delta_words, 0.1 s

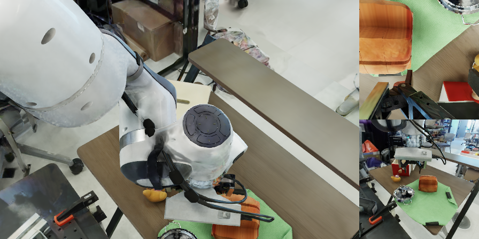R 43 731 441, 2 97 26, -100 -1 9, 76. Camera 817, 0 74 67, 100 0 0

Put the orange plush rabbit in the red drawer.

R left 47 up 10 away 7 tipaway 2 ccw 1 open 1
